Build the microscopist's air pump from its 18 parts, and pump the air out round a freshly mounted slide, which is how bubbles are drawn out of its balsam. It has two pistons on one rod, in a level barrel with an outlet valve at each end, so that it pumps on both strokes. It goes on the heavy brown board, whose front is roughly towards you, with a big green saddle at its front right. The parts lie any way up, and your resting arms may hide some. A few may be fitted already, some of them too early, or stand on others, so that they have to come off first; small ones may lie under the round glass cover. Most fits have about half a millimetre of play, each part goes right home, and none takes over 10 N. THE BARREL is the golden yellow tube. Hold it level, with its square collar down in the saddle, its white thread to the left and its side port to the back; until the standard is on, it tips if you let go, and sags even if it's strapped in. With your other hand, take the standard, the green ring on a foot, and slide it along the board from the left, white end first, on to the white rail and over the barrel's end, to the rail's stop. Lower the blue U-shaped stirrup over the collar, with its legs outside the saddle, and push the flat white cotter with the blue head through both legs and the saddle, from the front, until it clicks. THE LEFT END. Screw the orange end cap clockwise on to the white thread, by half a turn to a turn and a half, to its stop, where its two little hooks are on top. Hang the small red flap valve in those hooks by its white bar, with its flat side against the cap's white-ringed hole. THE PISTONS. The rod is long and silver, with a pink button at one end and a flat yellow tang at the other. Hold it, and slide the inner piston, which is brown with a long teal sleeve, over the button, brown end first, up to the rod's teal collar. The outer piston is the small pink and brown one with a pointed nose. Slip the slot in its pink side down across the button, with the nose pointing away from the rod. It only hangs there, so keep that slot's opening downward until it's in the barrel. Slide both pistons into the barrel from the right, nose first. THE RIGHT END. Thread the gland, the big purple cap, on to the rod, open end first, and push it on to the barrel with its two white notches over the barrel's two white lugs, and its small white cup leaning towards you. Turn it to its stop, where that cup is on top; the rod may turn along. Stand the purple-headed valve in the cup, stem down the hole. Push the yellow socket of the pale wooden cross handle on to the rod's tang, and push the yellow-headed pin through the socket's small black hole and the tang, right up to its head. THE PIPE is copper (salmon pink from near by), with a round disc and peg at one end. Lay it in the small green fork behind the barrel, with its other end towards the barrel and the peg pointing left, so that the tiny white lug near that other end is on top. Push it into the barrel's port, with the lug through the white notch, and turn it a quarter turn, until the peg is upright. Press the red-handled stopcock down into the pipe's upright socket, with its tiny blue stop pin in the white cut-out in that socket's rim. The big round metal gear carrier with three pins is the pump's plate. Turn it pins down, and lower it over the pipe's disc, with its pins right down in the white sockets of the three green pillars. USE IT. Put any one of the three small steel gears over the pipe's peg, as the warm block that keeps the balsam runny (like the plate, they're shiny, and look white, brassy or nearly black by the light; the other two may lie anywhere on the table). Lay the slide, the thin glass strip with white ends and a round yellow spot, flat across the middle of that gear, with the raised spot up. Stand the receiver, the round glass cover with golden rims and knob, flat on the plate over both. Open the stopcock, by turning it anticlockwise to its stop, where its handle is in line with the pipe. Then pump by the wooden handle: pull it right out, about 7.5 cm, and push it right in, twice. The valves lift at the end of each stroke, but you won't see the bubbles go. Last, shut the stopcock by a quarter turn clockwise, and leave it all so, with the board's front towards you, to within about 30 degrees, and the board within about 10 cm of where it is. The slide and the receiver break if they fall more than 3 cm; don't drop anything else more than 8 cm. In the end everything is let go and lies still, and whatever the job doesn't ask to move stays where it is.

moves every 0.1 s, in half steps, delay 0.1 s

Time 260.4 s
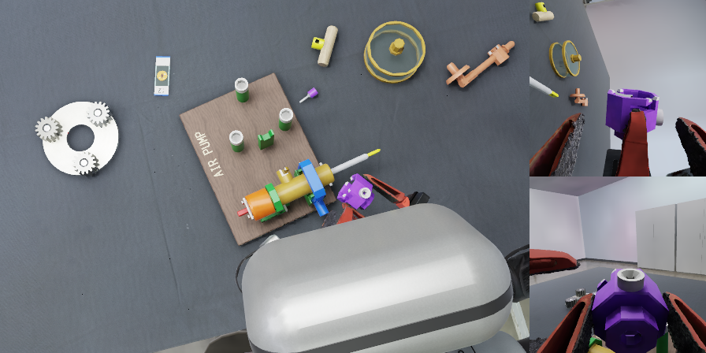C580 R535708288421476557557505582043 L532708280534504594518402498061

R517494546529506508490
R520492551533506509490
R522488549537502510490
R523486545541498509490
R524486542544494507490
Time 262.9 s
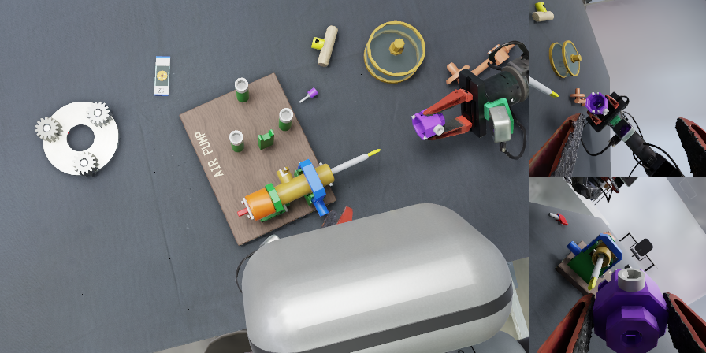C580 R567728317410499456472423558043 L532708280534504594518402498061

R505500503
R505500503
R505500503
R505500503
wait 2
R472528488
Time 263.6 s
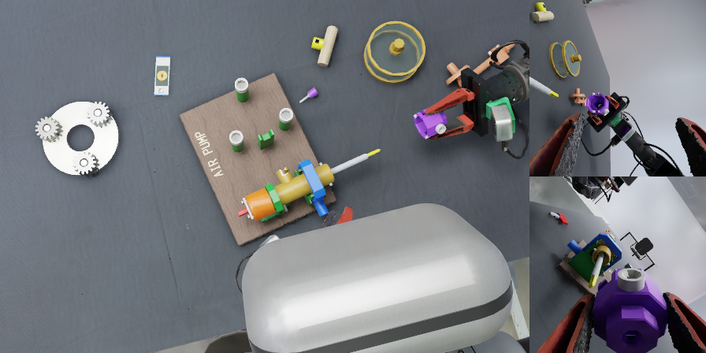C580 R568728318410500456472423558043 L532708280534504594518402498061

R417578462
R397592444
R428554452497494505490
R473516476499496504490
R497502495
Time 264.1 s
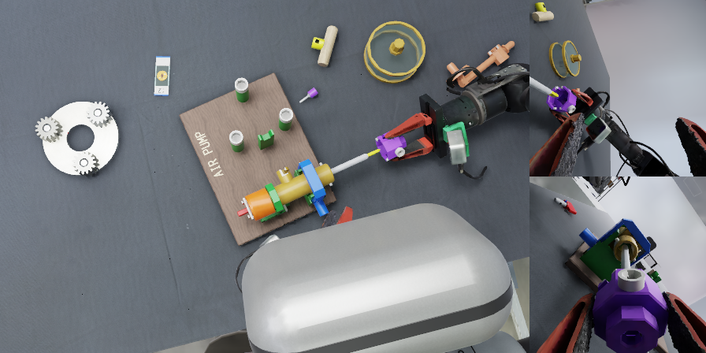C580 R554741311410500456471423557043 L532708280534504594518402498061

hold
hold
hold
R493500496
R487498494498500501490
R484496492
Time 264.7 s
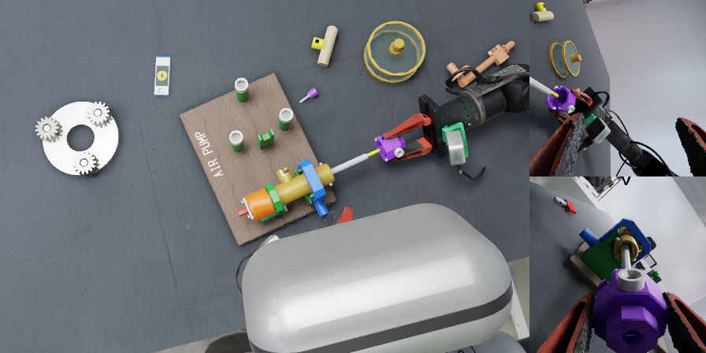C580 R554741311410501456471423557043 L532708280534504594518402498061

R482498491
R480498491
R478498490
R476498488
R478498488497500503490
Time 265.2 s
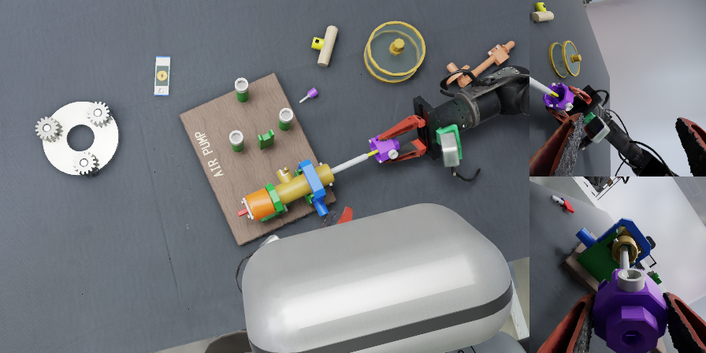C580 R551741310410501456472423557043 L532708280534504594518402498061

R482500489
R484500490
R484500490
R482500489
R484498490
